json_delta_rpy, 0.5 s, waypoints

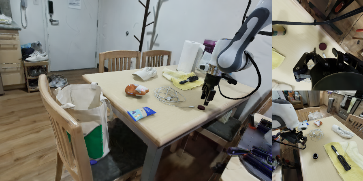R 368 -76 50, 0 -2 -100, -57 82 -2, 71. Camera 143 820 433, 57 -70 -42, -72 -68 15

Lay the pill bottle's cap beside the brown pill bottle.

{"arm": {"position": {"x": 4.4, "y": -2.6, "z": -36.1}, "rotation": {"roll": 0.8, "pitch": 0.6, "yaw": 0.0}, "grip": 0.82}}
